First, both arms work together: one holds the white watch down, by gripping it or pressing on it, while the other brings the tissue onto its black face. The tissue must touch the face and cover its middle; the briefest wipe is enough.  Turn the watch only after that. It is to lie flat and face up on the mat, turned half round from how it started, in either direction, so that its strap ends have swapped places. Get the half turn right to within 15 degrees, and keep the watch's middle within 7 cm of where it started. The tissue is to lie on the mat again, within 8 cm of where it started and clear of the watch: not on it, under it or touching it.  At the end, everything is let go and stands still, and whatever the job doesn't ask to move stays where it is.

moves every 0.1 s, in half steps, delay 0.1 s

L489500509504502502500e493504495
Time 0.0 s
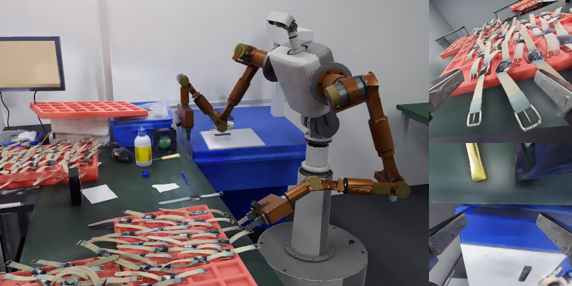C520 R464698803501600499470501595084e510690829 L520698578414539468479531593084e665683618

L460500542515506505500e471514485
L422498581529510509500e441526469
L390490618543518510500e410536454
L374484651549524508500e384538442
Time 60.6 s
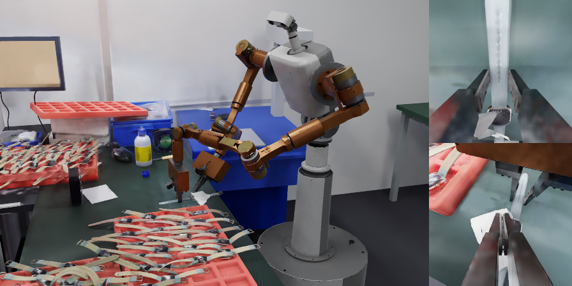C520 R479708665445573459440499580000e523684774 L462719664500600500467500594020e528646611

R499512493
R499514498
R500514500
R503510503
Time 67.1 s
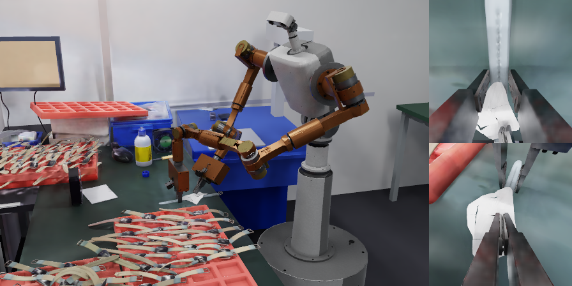C520 R478714672445571457439501579000e524688783 L462719664500600500467500594020e528646611

R498502507
R497502508
R498502507
R498502504
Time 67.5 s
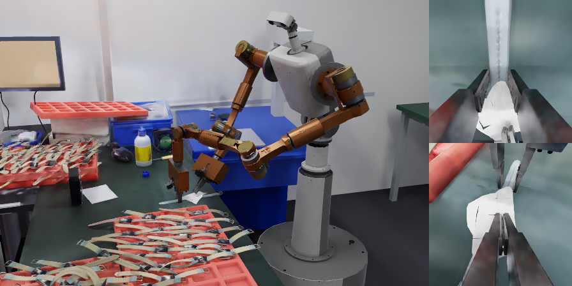C520 R478714673445572457439501579000e524689784 L462719664500600500467500594020e528646611

R500504503
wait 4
R500494500
R499488498
R500490487
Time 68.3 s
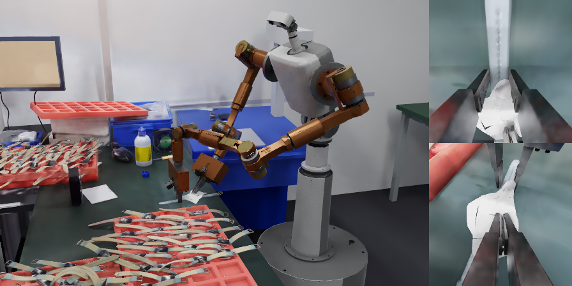C520 R478714673445572458439500579000e524688784 L462719664500600500467500594020e528646611

R502492475
R502494472
R504498470
R504500470
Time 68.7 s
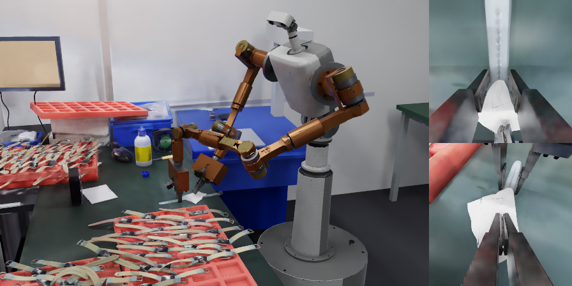C520 R477713670445573459440499580000e523687780 L462719664500600500467500594020e528646611

R505502475
R504506486
R502510493
R503508497
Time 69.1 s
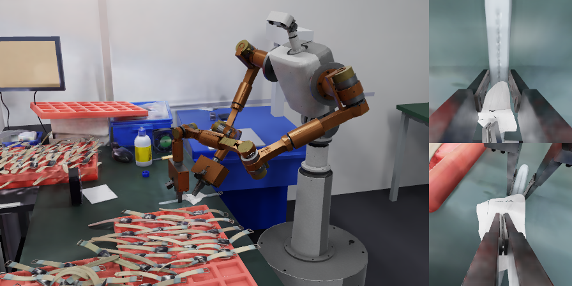C520 R477714666444572459440499580000e523685777 L462719664500600500467500594020e528646611

R504506499
R508504503
R515502508
R512502514
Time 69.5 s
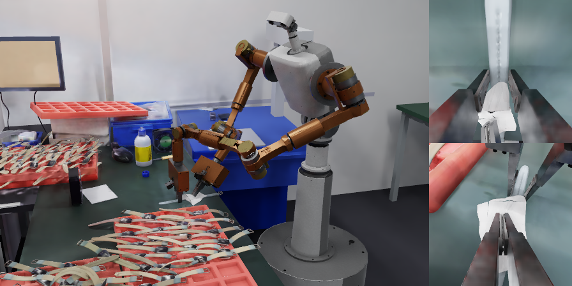C520 R478714666444571458440499580000e524686778 L462719664500600500467500594020e528646611

R506502519
R501502520
R497502521
R493502522
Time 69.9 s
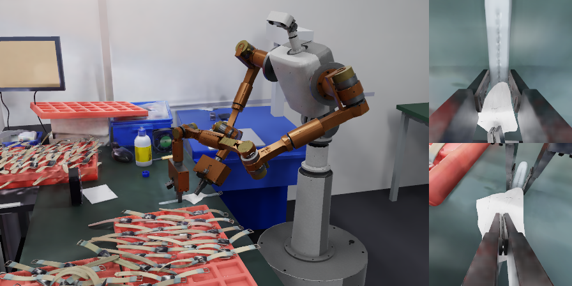C520 R480714669445571457439501579000e525687781 L462719664500600500467500594020e528646611

R493502522
R494504521
R494502518
R499492514
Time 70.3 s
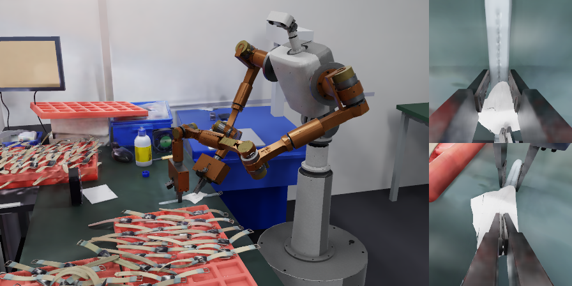C520 R479714673445572457439501579000e524689784 L462719664500600500467500594020e528646611

R502486511
R506484516500500500540
R506482519500498500540
R505484522500500500532
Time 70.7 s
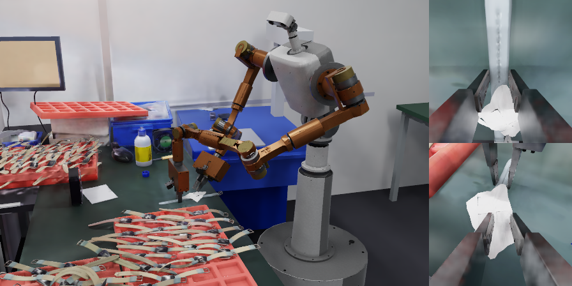C520 R479712677445572458439500579029e524689786 L462719664500600500467500594020e528646611

R505482522500500500511
R504484520
R504490517
R505496515
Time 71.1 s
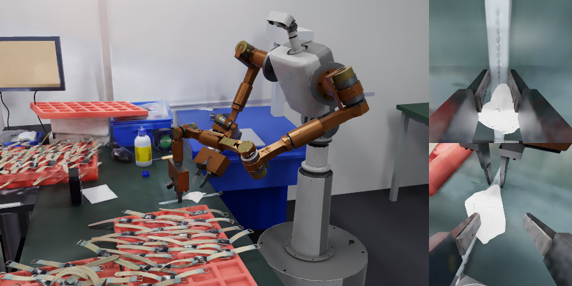C520 R480709681445573459439499579050e524690789 L462719664500600500467500594020e528646611

R503496513
R505496512
R503496510
R502496509
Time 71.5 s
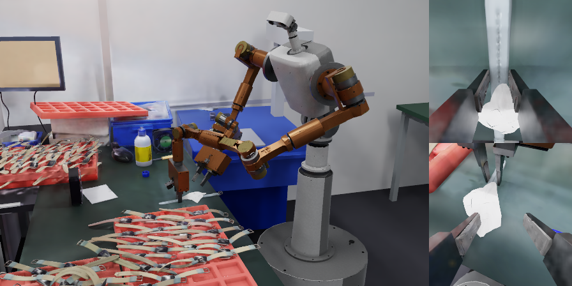C520 R481708684445573459439499579050e525691791 L462719664500600500467500594020e528646611

R504498507
R504498507
R502498506
R502498506
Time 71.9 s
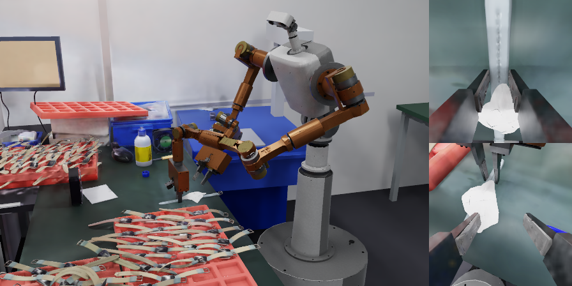C520 R481708686445573459439499579050e525692792 L462719664500600500467500594020e528646611

R501498504
R501498504
R503498503
R503498503
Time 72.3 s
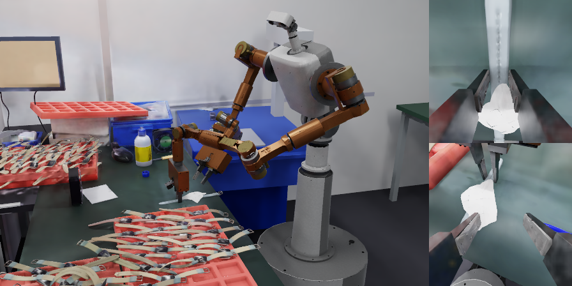C520 R482708687445573459439499579050e525692793 L462719664500600500467500594020e528646611

R501498504
R501498504
R503498503
R501496502
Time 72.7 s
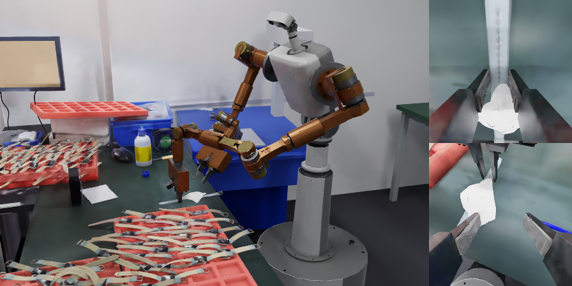C520 R482708688445573459439499579050e525692794 L462719664500600500467500594020e528646611

R501498502e491500505
R501498504e490500506
R501498504
R501496502
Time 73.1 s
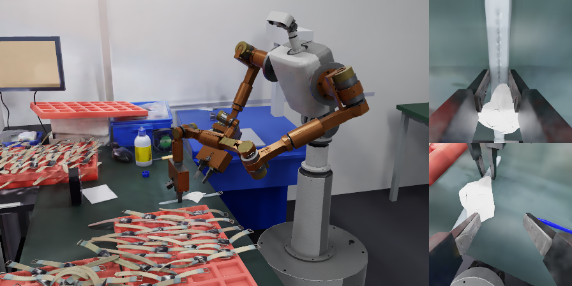C520 R482708690445573459439499579050e525692795 L462719664500600500467500594020e528646611

hold
hold
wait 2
R494500490499500498495
R487502479500500500495
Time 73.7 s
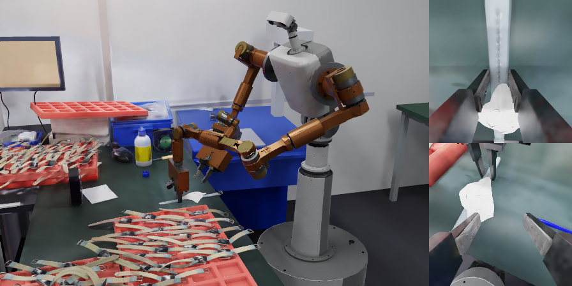C520 R482708690446573459439499579049e524692795 L462719664500600500467500594020e528646611

R486504475500500500494
R488502474498500501494
R488502474498500501494
R489502478500500500494
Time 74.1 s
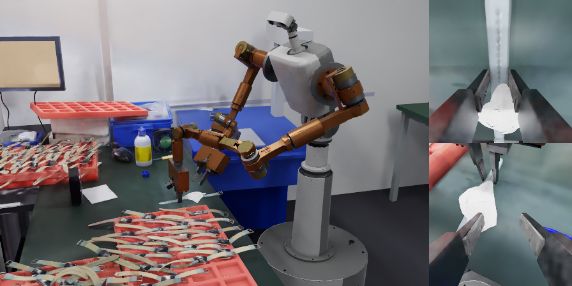C520 R479709685445573459439499579040e523691792 L462719664500600500467500594020e528646611

R490502479
R489504475
R489506472
R491506474
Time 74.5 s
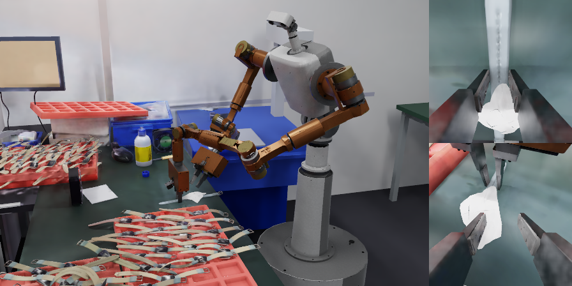C520 R477710680445573459439499579036e521689788 L462719664500600500467500594020e528646611

R489504475
R489504475
R493502482e508496485
R494504487e511498488
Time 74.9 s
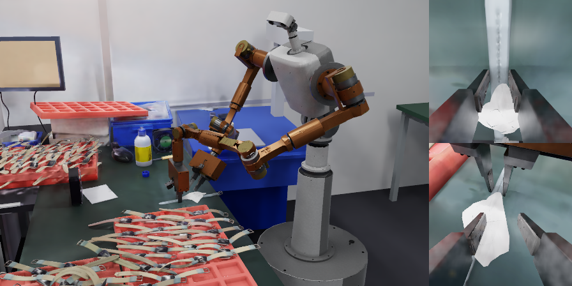C520 R475711675445573459439499579036e520688784 L462719664500600500467500594020e528646611

R494508484
R494510484
R494510487
R494508487
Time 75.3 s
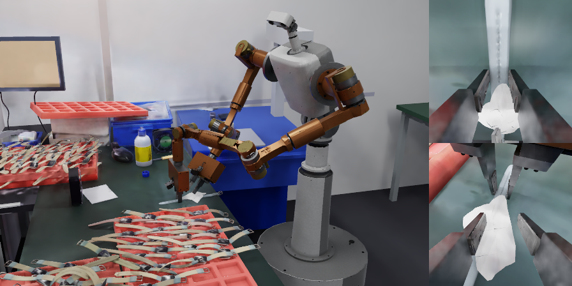C520 R474712673446573459439499579036e521687782 L462719664500600500467500594020e528646611

R496504493
R498504494
R499510496
R499510496
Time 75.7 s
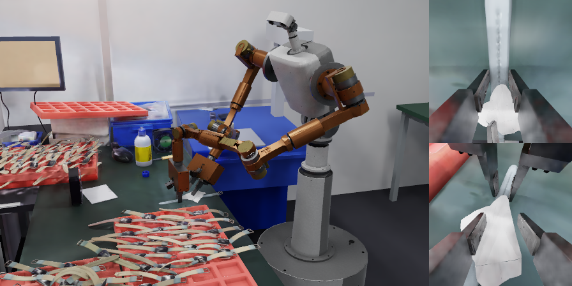C520 R473713671445573459439499579036e521687781 L462719664500600500467500594020e528646611

R497506497
R499506498
R500508500
R502506499e513502500
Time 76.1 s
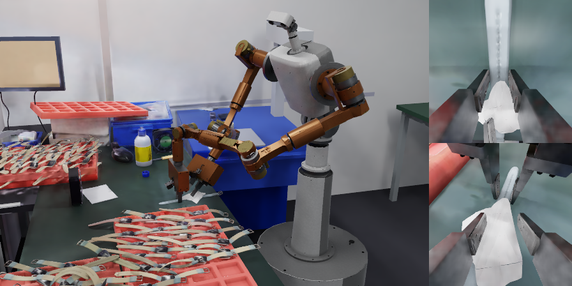C520 R472714670445572458439499579036e521686781 L462719664500600500467500594020e528646611

R506504500e513502500
R508504503
R508504503
R508504503
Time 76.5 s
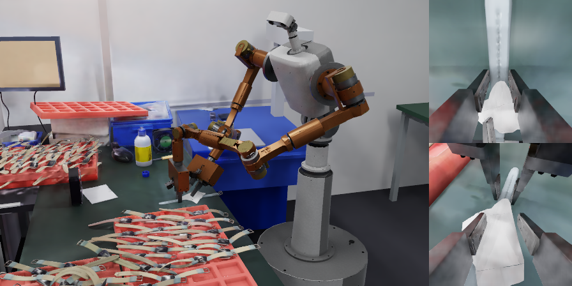C520 R472714670444571458440500580035e522687781 L462719664500600500467500594020e528646611

R507504502
R507504502
R508504503
R508504503
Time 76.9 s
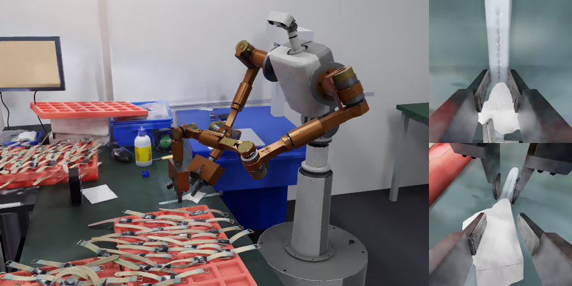C520 R473714670444571457440500580035e523687781 L462719664500600500467500594020e528646611

R507504505
R507504505
R508504503
R508502503
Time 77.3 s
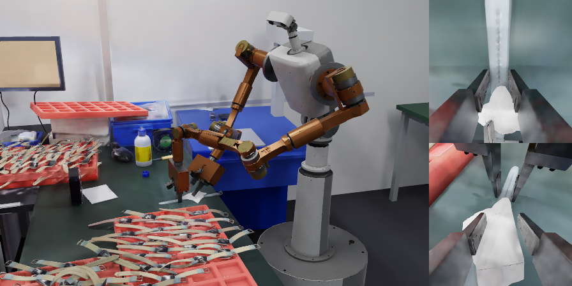C520 R473714670444571457440500580035e523687781 L462719664500600500467500594020e528646611

R507504505
R507504505
R505504503
R505504503
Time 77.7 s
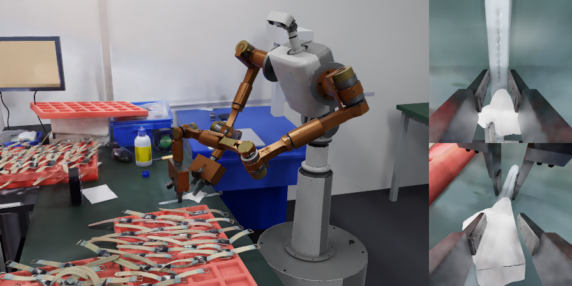C520 R474714671444571457440500580035e524688782 L462719664500600500467500594020e528646611

R504504502
R504504502
R504504502
R501504502
R501504502
R504504502
R504504502
R503504503
R503504500
R503504500
R504502502
R503504503
R507504505
R514504507
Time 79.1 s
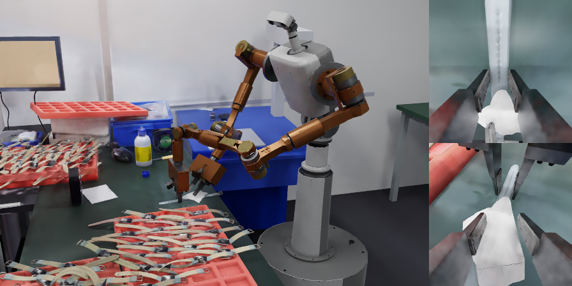C520 R475714671444571458440500580035e524688782 L462719664500600500467500594020e528646611

R512504511
R506504516
R501504520
R497504521
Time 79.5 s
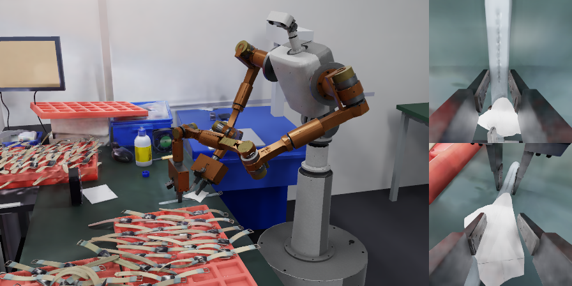C520 R477714672445571457439501579035e525689784 L462719664500600500467500594020e528646611

R491504521
R491504521
R493504519
R493504516
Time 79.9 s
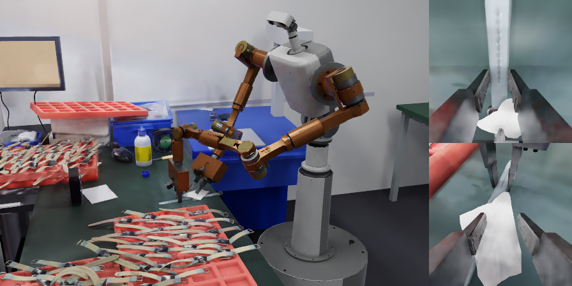C520 R477714675446571456439502579035e525690787 L462719664500600500467500594020e528646611

R496494514
R500486513
R505488515
R508490512
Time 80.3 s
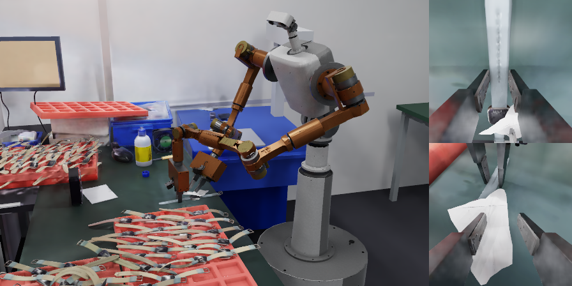C520 R476713679446573458439500579036e524690788 L462719664500600500467500594020e528646611

R508494512
R506494510
R505496509
R505496509
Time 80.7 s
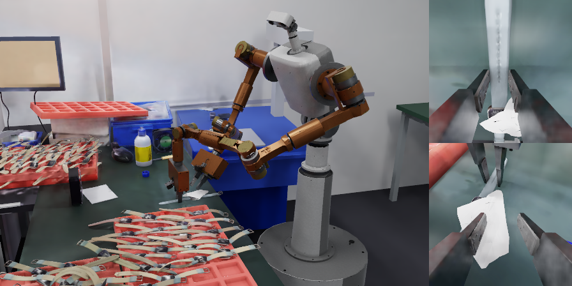C520 R478712681446573458439500579036e525691790 L462719664500600500467500594020e528646611

R507496508
R505496506e491500505
R504496505e490500506
R502498506
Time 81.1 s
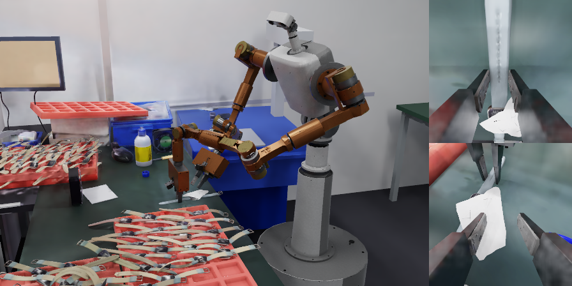C520 R479712684445573459439499579036e525691791 L462719664500600500467500594020e528646611

R502496506
R502498506
R503498503
R503498503
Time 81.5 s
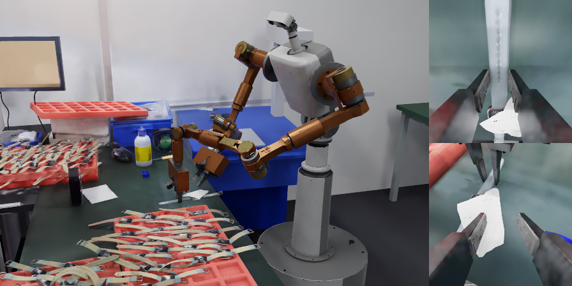C520 R479710684445572458439500579036e525691792 L462719664500600500467500594020e528646611

R503498503
R503498503
R503498503
R504498505
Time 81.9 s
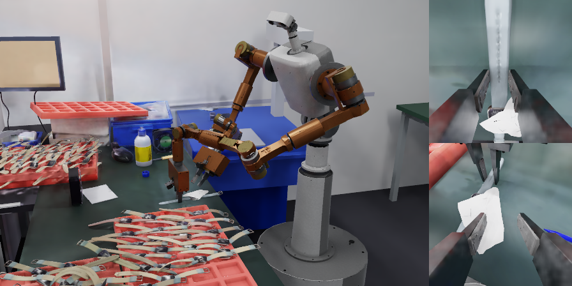C520 R479710685445572458439500579036e525691792 L462719664500600500467500594020e528646611

R502498506
R501498504
R503498503
R503498503
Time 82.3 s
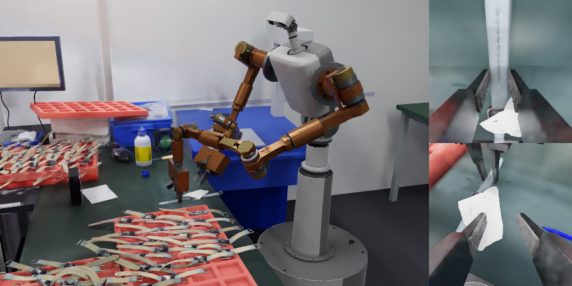C520 R480709686445572458439500580036e525692793 L462719664500600500467500594020e528646611

hold
hold
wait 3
R496506498
R493512495500496500500
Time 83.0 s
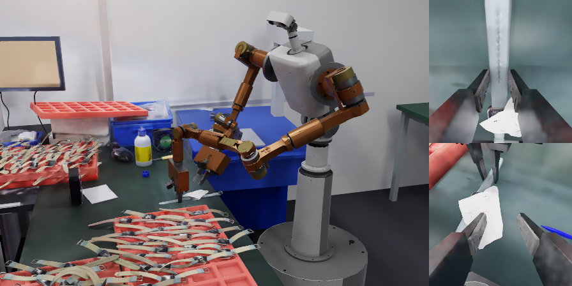C520 R480709686445573458439500579036e525692793 L462719664500600500467500594020e528646611

R495510497
R495510497500496500500
R496512495
R495512497500496500500
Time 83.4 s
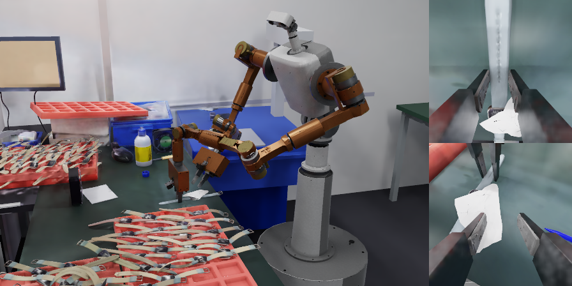C520 R479712685446573457437500578036e524692794 L462719664500600500467500594020e528646611

R497510497
R497508500
R499508498500498500500
R499508498
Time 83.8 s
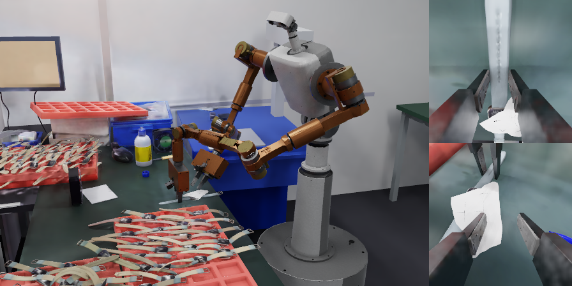C520 R478714685447573456436500577036e523692795 L462719664500600500467500594020e528646611

R499508498
R499506498
R499506498500498500500
R500506500
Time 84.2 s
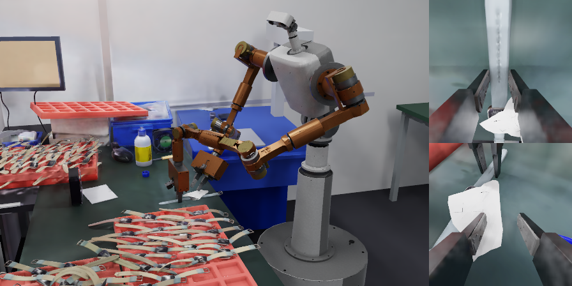C520 R478715684447573456435500576036e523692796 L462719664500600500467500594020e528646611

R498504501
R500506500
R500504500
R500504500
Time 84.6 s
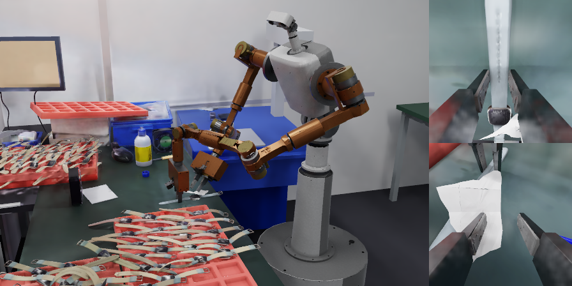C520 R478716684448572455435500576036e523692796 L462719664500600500467500594020e528646611

R500504500
R500506500
R500506500
R500506500
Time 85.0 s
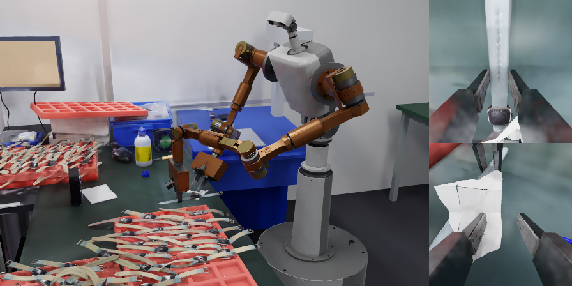C520 R478716684447572455434500576036e523692796 L462719664500600500467500594020e528646611

R500506500
R501508502
R501508502
R500506500
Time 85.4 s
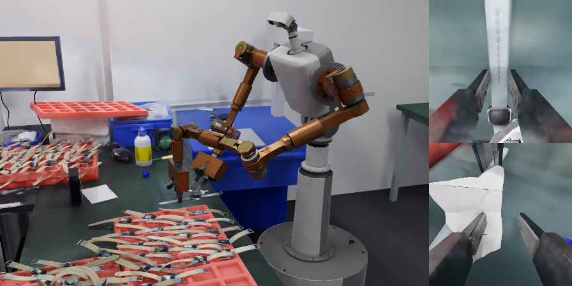C520 R477716684447572454434500575035e523692796 L462719664500600500467500594020e528646611

hold
R501504502
R501504502
hold
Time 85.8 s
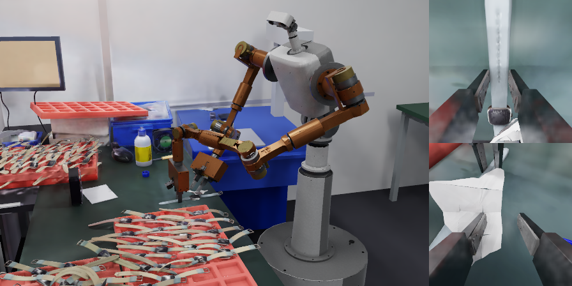C520 R477716684447572454434500575035e523692796 L462719664500600500467500594020e528646611

hold
hold
hold
hold
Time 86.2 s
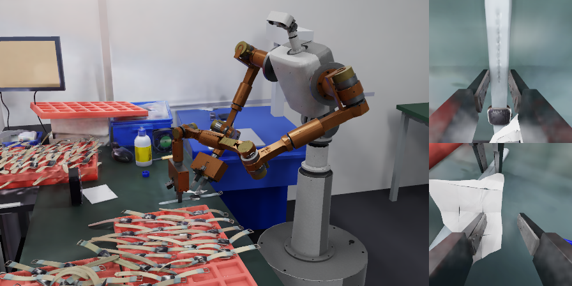C520 R477716684447571454434500575035e523692796 L462719664500600500467500594020e528646611

hold
hold
R501504502
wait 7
R501504502
hold
hold
hold
hold
hold
R501502502500498500495
R501504502500498500495
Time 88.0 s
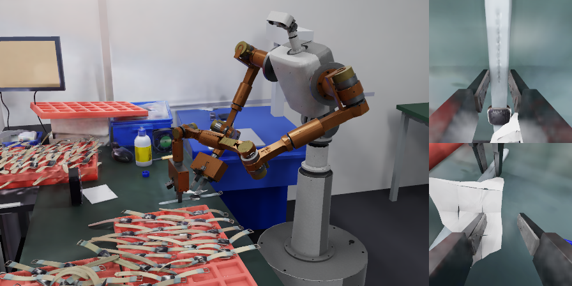C520 R477716683447571454434501575034e523692797 L462719664500600500467500594020e528646611

R501504502502500499494
R500504503503500500494
R500504503503500500494
R501504504502500499494
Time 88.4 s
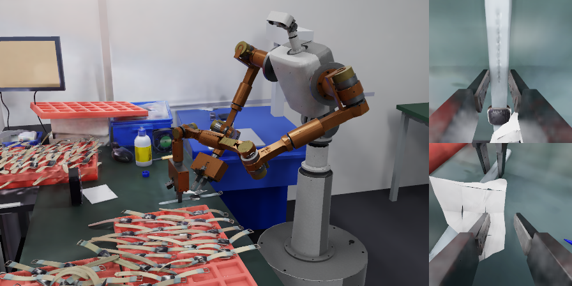C520 R478716683448571453434501575026e523692797 L462719664500600500467500594020e528646611

R501504504502500499494
R498504504503500500494
R498504504503500500494
R501504504503500500494
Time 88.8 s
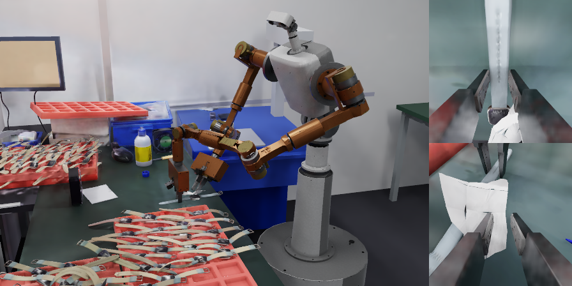C520 R478716682448571453434502575018e523692796 L462719664500600500467500594020e528646611

R500504506501500502494
R500506506501500502494
R498506504502500499495
R498504504502500499495
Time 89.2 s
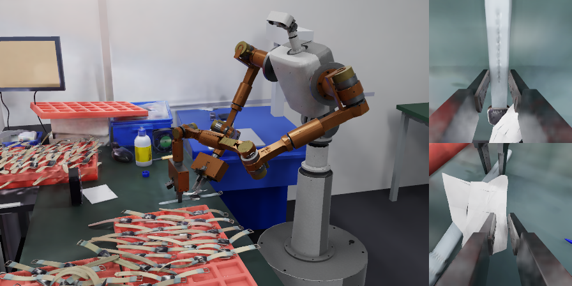C520 R478716683448571453434501575012e523692797 L462719664500600500467500594020e528646611

R498504504503500500495
R500504503503500500495
R500504503503500500495
R501504504500500500495
